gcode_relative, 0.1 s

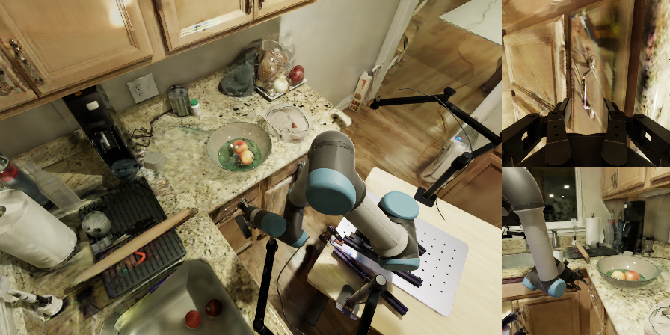R 497 248 -58, 67 -20 -71, 69 -20 70, 40. Camera 131 668 1017, 36 -47 -81, -80 -60 0

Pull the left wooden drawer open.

G91 G1 X3.7 Y-0.4 Z-2.5 A0.0 B0.3 C0.1 S40.1
